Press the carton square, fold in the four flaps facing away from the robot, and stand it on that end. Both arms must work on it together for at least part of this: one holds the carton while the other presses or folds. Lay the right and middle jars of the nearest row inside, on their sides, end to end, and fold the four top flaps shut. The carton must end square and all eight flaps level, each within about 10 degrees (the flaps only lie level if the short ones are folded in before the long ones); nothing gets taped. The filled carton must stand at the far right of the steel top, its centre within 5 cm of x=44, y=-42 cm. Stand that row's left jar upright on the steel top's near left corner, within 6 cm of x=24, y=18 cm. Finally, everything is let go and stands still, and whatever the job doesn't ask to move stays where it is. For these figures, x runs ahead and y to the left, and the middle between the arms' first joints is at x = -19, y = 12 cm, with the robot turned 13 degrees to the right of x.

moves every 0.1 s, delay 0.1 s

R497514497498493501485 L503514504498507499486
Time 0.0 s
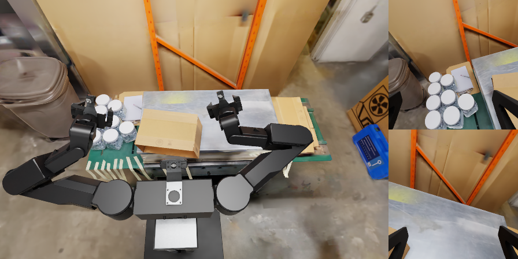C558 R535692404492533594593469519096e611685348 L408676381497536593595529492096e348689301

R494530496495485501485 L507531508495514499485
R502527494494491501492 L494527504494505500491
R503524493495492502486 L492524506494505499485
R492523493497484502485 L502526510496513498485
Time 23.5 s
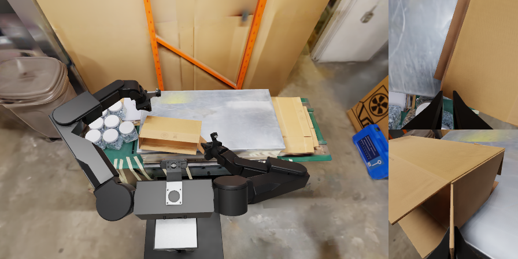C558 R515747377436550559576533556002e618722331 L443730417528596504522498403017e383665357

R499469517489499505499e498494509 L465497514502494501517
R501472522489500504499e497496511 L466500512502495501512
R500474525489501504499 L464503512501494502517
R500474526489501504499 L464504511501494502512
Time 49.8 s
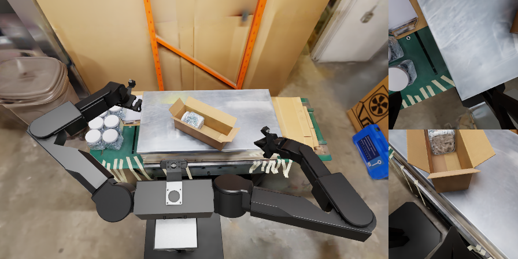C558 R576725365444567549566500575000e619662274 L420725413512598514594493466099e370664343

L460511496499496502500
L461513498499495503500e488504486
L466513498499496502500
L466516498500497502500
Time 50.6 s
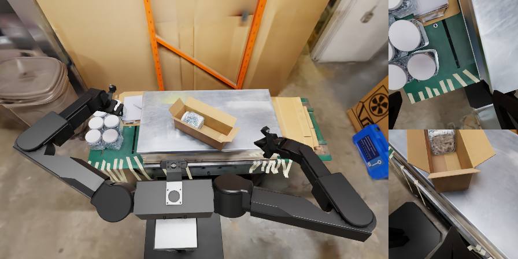C558 R576725365444567549566500575000e619662274 L396734411507598516596497472099e362669333

L474532496498497501500
L477534496498497501500
L481536497499498502500e494522500
L481540495498498502500e494524501
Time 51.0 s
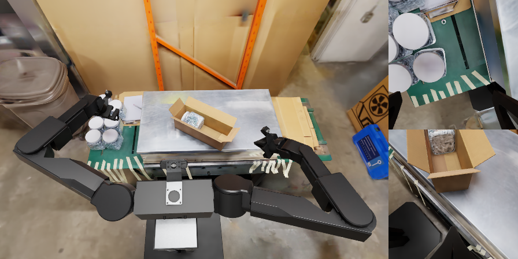C558 R576725365444567549566500575000e619662274 L387746410505599515596500473099e360674332

L489527495
L488522499
L489526502
L486534499499498502500
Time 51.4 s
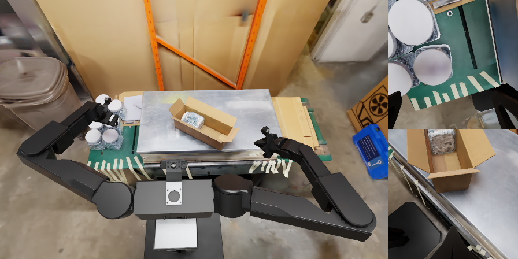C558 R576725365444567549566500575000e619662274 L384756410506598516597498475099e358680333

L489531496498498502500
L492525497e499515503
L493522499e499515503
L494521498
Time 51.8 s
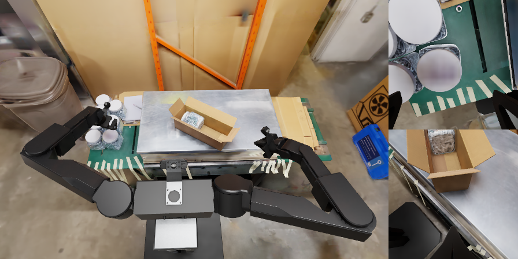C558 R576725365444567549566500575000e619662274 L380767408505599514597499476099e358684334

L493515500
L495512500
L497512499
L498511499
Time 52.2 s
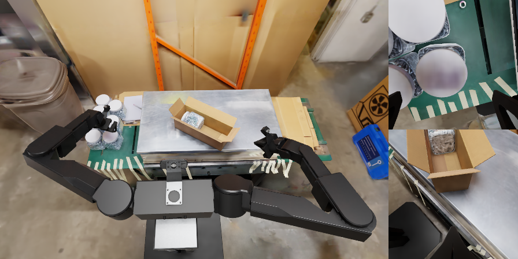C558 R577725365444567549566500575000e619662274 L378771408505599515597498477099e358686335

L497511499
L498511499
L498511499499500502500
L499509499
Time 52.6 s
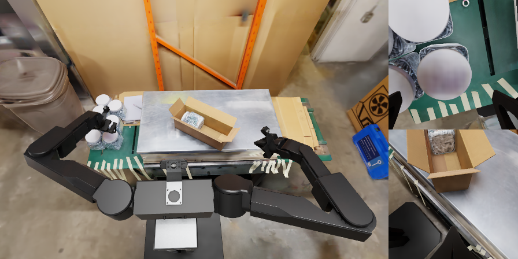C558 R577725365444567549566500575000e619662274 L376774408505599515598499478099e358687335

L500506499
L501504499
L501504499
L501504499
L502504500
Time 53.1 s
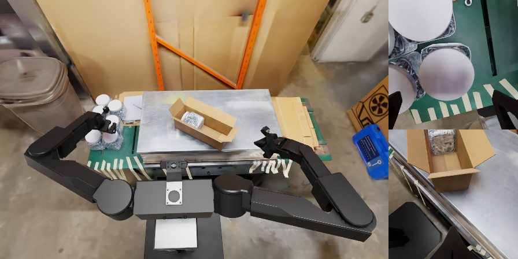C558 R577725365444567549566500575000e619662274 L376774408504599515598499478099e358688335

L502503500
L502502501
L502501501
L503501501
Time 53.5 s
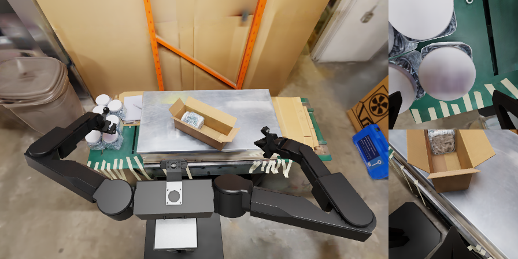C558 R577725365444567549566500575000e619662274 L376775408504599514598500478099e358688335

hold
hold
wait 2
R489500510498499498500 L499512500
R477501519497497496500 L499524501
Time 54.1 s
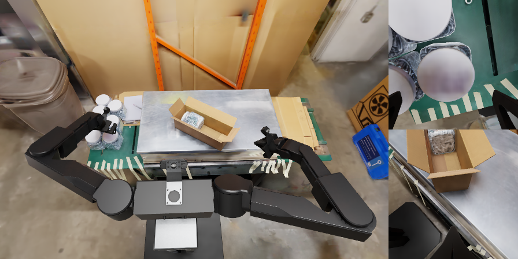C558 R578725367450570550569498573000e621665277 L376777409504599516597500478099e359690337

R463498525498494498500 L497532500
R466502513498493500500 L497522499
R468501513499494500500 L496514499
R471502517497496497500 L497509500
